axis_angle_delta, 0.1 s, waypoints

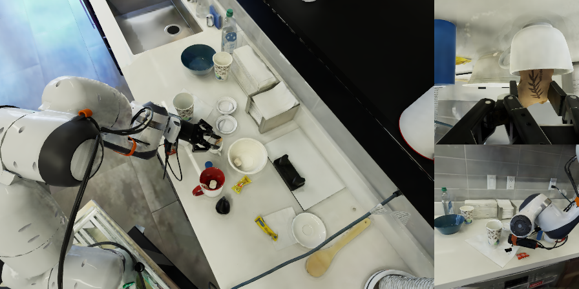R 563 29 69, 48 -74 -47, 84 54 1, 36. Camera 224 -262 927, 34 29 -89, 65 -76 0

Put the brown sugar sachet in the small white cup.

rotation: -0.60 0.79 0.11 0.1; gripper: 4.9
